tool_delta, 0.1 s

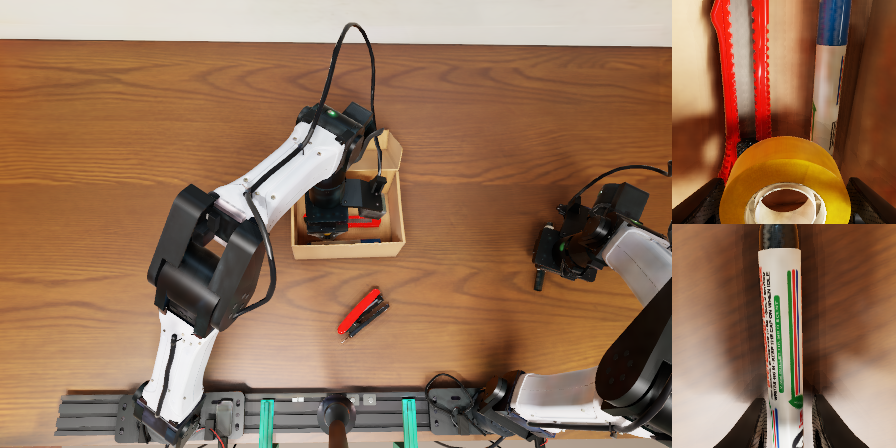R 421 772 202, 6 99 15, 94 -1 -33, 19. L 8 736 257, 2 98 -18, 4 -18 -98, 56. Camera 788, 3 94 33, 100 -3 0

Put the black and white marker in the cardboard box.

R498498500501500500481 L495504514496497499514
